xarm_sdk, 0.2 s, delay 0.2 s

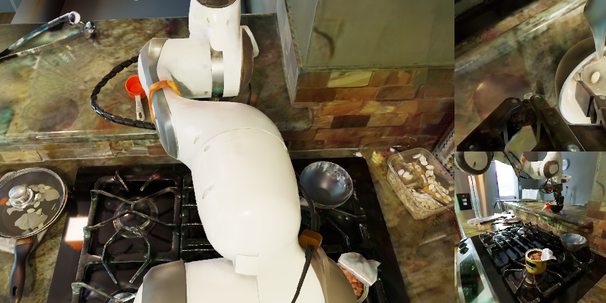R 812 24 226, 31 7 -95, 41 89 20, 40. Camera 150 -3 873, 61 -1 -79, -3 -100 -1
arm.set_servo_cartesian([811.9, 23.9, 226.3, 167.9, 14.3, 152.1])
arm.set_gripper_position(381)

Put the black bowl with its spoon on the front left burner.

arm.set_servo_cartesian([812.9, 23.7, 224.4, 167.9, 14.6, 151.8])
arm.set_gripper_position(4)
